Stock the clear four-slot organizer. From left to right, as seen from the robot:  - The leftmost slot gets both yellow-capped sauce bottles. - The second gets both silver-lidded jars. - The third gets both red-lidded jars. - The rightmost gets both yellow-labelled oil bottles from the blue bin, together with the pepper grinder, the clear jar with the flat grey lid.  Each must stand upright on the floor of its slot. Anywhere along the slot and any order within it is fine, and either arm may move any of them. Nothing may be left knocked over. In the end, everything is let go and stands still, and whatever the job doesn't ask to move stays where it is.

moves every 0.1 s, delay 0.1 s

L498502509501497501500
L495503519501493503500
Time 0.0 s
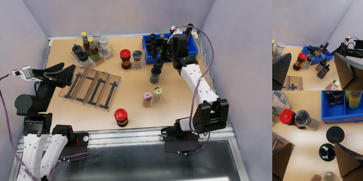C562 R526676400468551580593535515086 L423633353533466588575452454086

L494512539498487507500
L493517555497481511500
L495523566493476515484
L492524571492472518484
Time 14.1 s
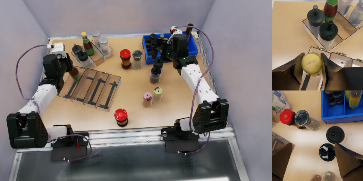C562 R526676400468551580593535515086 L398686397495534594600499505032

L497512499497499500490
L498512499497499500490
L498510498497499500490
L499506499
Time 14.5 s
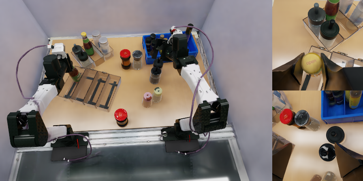C562 R526676400468551580593535515086 L398688398495535593600500506032

L499502499
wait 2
L500503500
L500506500501500500490
L500509500
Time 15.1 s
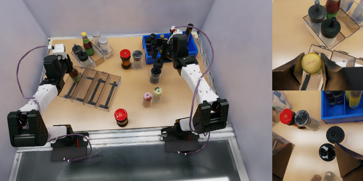C562 R526676400468551580593535515086 L398689397494536593600500507032

L501511500
L501510500500500500490
L501512499498500500490
L501520494493500500522
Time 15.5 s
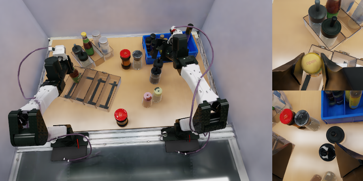C562 R526676400468551580593535515086 L397691397494534594600500507032

L501528489488501500522
L501529488488501500520
L501532486486501500500
L501532486486501500500
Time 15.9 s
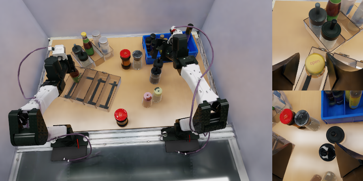C562 R526676400468551580593535515086 L397690398494532595600500507053

L501532487486501500500
L501532486486501500500
L502532486486501500500
L502522481487501500500
L501511477488500500500
L501494477493500500500
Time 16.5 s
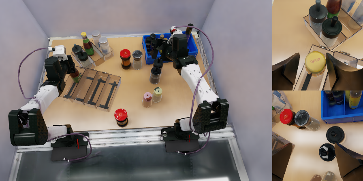C562 R526676400468551580593535515086 L397692397493536593600500507053

L501476480498499500500
L507468499501497500500
L514467518501495500500
L529473541500493500515
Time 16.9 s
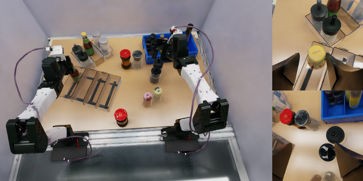C562 R526676400468551580593535515086 L397685394492534594600501509053

L542484553497491499515
L551495558495489499530
L554498558495487499520
L555500556496486499514
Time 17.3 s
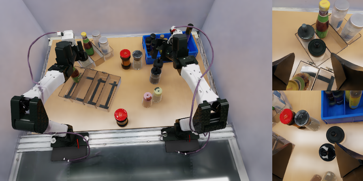C562 R526676400468551580593535515086 L411680413489534593599501512079

L556501555496486500500
L552506553496487500500
L549510551496489501500
L537513540496491501500
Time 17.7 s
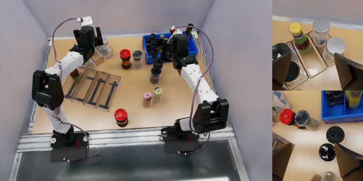C562 R526676400468551580593535515086 L430679436481533593598500520086

L528513530495493501500
L518511517495495501500
L514506511496496501500
L511505505496498501500
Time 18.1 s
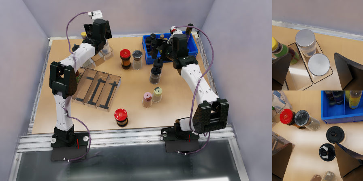C562 R526676400468551580593535515086 L438683449477533591597500525086

L510504502496498501500
L509505497496499501500
L507505494496499501500
L507505492496499501500
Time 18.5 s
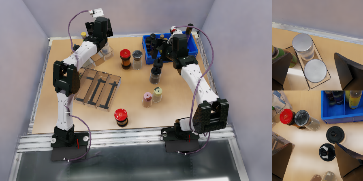C562 R526676400468551580593535515086 L439683452475533591597500526086

L507505492496499501500
L506505492496500501500
L506505492496500501500
L506504493496500501500
L503502495497500501500
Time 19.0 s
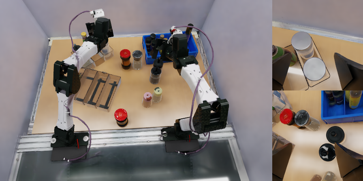C562 R526676400468551580593535515086 L440683451475534591597500526086

L500501498
L498501500
L498502500
L498501501
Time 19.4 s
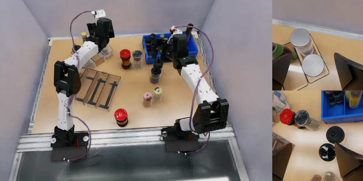C562 R526676400468551580593535515086 L441684450475536590597502526086

L498500502
L499500502
hold
hold
L499498501
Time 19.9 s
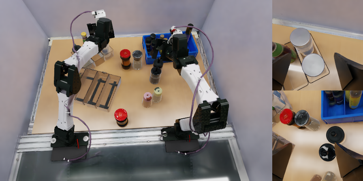C562 R526676400468551580593535515086 L441684450475536590597502526086

L499497501
L500497501
L500498501
L500498500
hold
